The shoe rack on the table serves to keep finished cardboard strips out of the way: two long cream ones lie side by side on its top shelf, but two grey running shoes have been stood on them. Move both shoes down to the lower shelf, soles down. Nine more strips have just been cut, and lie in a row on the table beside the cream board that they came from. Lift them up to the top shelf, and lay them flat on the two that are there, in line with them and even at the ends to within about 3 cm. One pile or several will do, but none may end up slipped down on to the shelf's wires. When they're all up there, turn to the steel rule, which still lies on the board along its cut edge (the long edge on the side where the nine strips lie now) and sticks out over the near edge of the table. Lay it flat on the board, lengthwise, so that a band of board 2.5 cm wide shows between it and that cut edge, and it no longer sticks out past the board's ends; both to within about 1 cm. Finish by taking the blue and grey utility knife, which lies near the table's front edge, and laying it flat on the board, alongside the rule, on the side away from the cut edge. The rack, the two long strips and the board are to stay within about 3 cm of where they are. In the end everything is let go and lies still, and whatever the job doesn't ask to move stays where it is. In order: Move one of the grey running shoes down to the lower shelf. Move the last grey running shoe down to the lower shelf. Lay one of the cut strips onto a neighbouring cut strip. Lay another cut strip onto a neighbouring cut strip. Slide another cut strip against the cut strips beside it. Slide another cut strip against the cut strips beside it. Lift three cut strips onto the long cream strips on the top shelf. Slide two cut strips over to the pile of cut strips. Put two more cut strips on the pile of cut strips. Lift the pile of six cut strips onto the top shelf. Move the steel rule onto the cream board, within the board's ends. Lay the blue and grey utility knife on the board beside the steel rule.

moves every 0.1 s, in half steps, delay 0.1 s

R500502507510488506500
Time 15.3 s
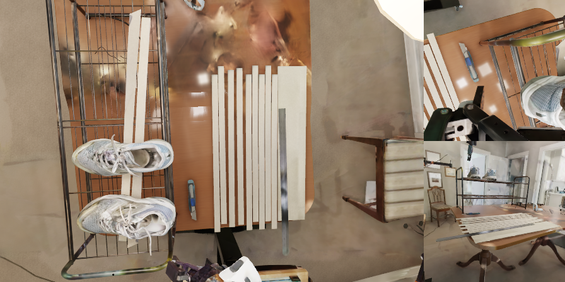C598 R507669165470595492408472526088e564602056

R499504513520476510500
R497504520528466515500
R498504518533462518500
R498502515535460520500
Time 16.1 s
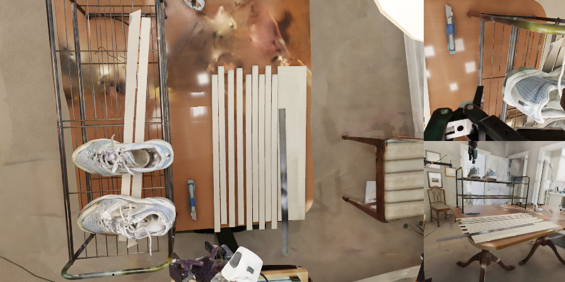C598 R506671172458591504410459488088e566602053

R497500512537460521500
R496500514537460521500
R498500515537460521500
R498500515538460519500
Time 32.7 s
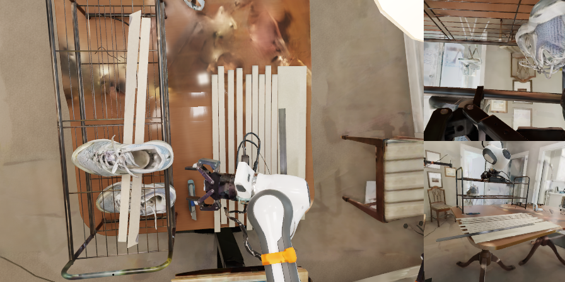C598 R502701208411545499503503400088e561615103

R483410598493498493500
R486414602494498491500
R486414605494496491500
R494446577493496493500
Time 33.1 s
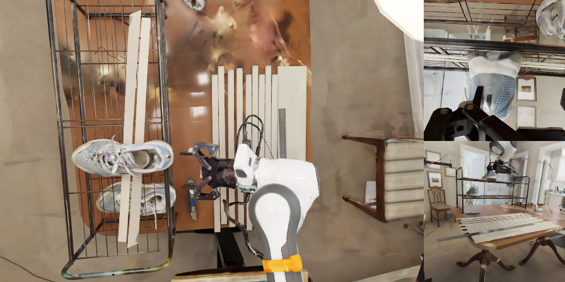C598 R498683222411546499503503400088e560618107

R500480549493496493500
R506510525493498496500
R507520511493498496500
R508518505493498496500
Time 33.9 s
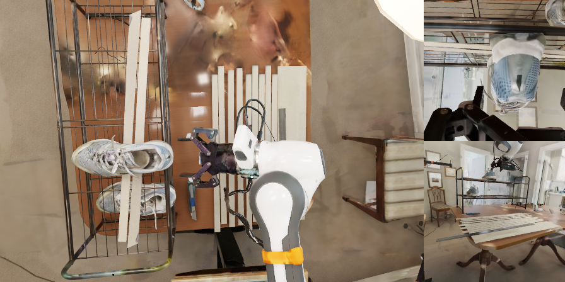C598 R498678230412548496504500400088e560624114

hold
hold
hold
hold
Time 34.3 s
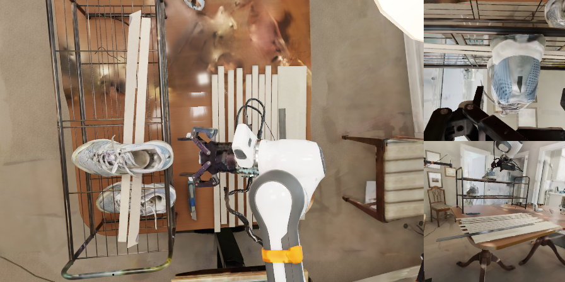C598 R498678230413548496504499400088e560625115

hold
R478510498
R457522497502502501500
R443532497
R438538501
R438540501
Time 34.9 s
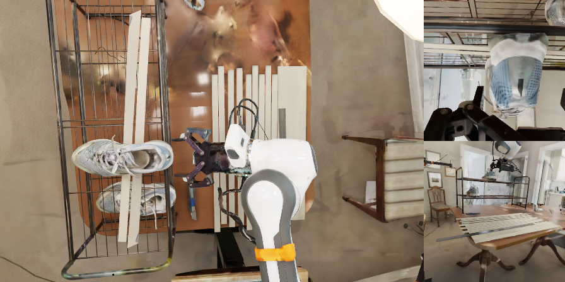C598 R493680229412548494506499400088e559625115

R440536502
R451530503503506499500
R460524503502506501500
R472516504502506501500
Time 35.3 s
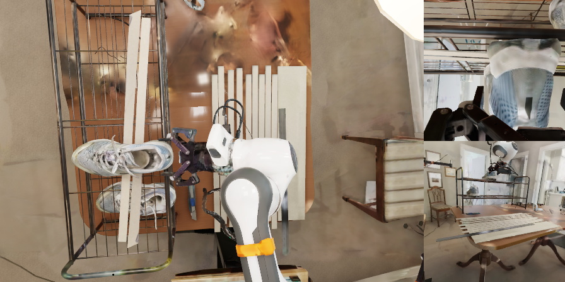C598 R485685229413549494506499400088e556627116

R479512503503506502500
R485508505503506502500
R488504504503506502500
R490504505503506502500
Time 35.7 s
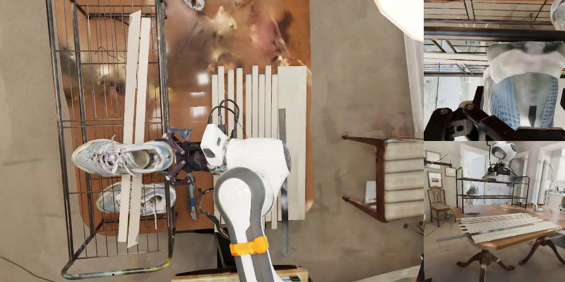C598 R483687229413549494506499400088e555627117

R491504504503506502500
R491504504503506502500
R491504504503506502500
R493504500502504501460
R497502498502504501460
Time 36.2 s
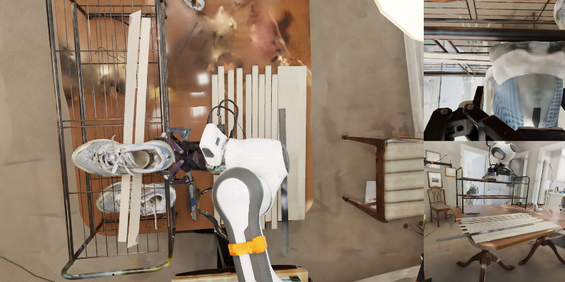C598 R481687230413549496504499400086e555627117

R502500497502502501460
R506498499503502499460
R505498496503500499460
R505498496501500498460
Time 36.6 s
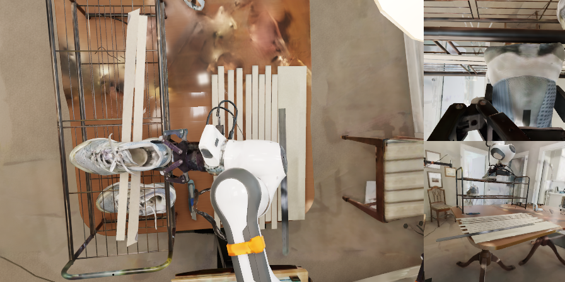C598 R481687230412548497503500400069e554627116

R505490496500500500460
R504484498
R501472498
R498460499
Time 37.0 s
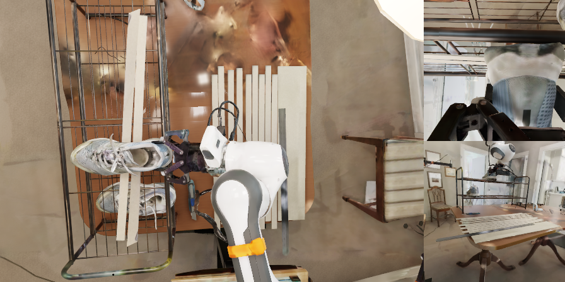C598 R482687230413549498503500400069e554626115

R497452498
R497448498
R497458498
R497472498
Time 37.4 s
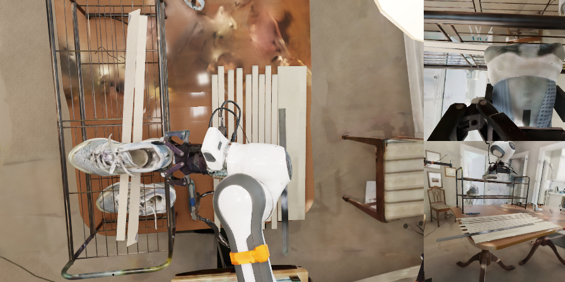C598 R482682230412548499502502400069e555624114

R497482498494496499490
R497488498494496499490
R497490498494496499490
R497490498494496499490
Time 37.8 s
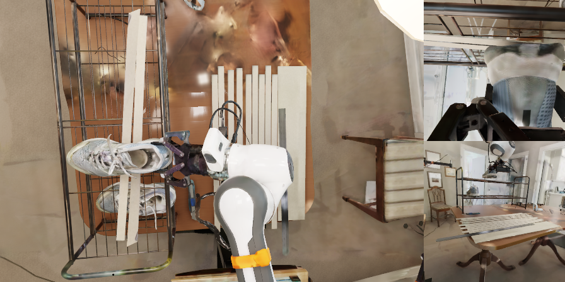C598 R482681229412548499502502400069e555624113

R497490501
R498494503
R499498506
R500504507
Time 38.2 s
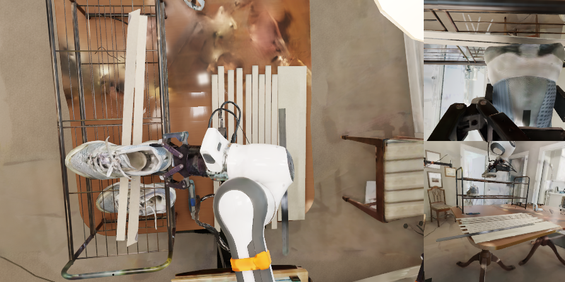C598 R481679229413549497503500400069e555624114

R501506506
R502504504
hold
hold
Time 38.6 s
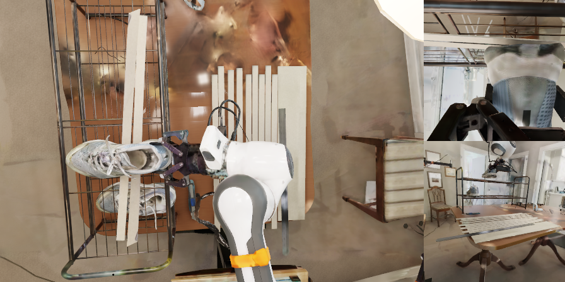C598 R482680229413549496504499400069e555625115

R498496499
R497496498
R497498498
hold
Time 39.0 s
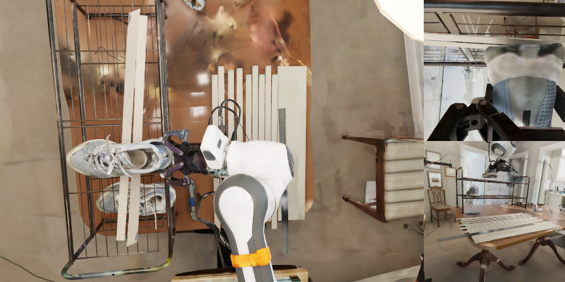C598 R482680230413549496504500400069e555625115

hold
hold
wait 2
R531500500
R560500502
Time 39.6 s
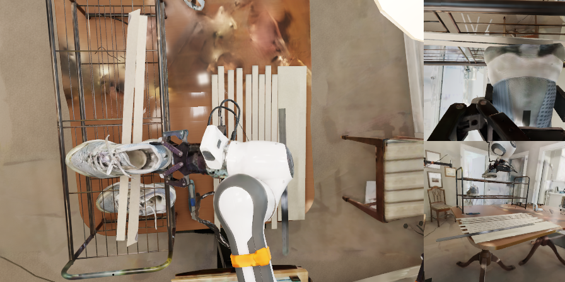C598 R482679230413548496504500400069e555625115

R586500502
R577500498
R580498496
R580498493
